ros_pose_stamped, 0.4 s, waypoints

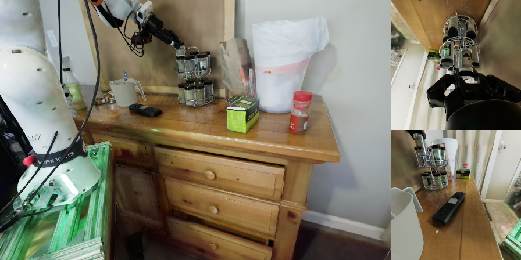R 468 376 270, 64 -44 -63, 57 82 0, 44. Camera 227 -579 348, 25 85 -46, 94 -32 -8
pose: {position: {x: 0.4676, y: 0.3760, z: 0.2695}, orientation: {x: 0.267, y: 0.862, z: -0.129, w: 0.411}}
gripper: {position: 0.0437}

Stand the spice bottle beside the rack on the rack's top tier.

pose: {position: {x: 0.4686, y: 0.3765, z: 0.2645}, orientation: {x: 0.265, y: 0.863, z: -0.132, w: 0.408}}
gripper: {position: 0.0031}
